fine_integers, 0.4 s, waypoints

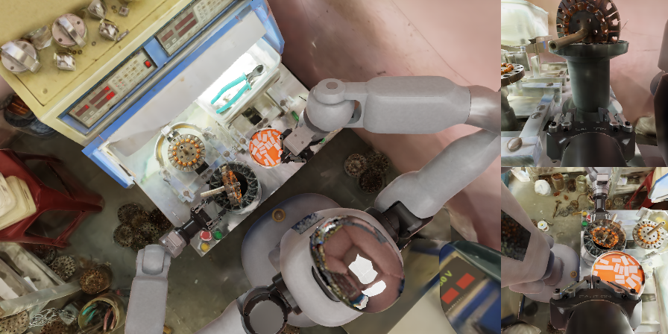R 270 -47 301, -4 35 -94, 99 14 1, 4. L 297 145 45, 13 -93 -35, -99 -14 0, 45. Camera 189 106 1344, 11 -7 -99, -57 -82 -1
27033,-4724,30100,-18734,-21566,-3429,390,29703,14539,4493,15851,-13764,11041,4529

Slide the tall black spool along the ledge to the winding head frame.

27030,-4728,30094,-18751,-21565,-3435,0,29840,11445,4496,15770,-13777,10977,4395
